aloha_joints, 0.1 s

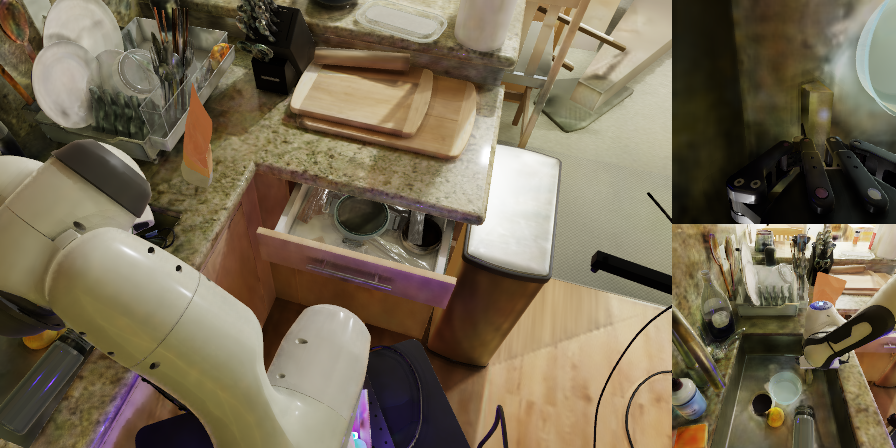R joints 50 47 -23 -109 34 149 39, 544 262 36, 0 -1 -100, 59 81 -1, 11. Camera -162 22 1003, 57 -21 -80, -33 -94 1
[0.876, 0.821, -0.402, -1.906, 0.594, 2.606, 0.680, 0.12]

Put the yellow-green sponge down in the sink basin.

[0.865, 0.837, -0.399, -1.873, 0.593, 2.588, 0.681, 0.51]
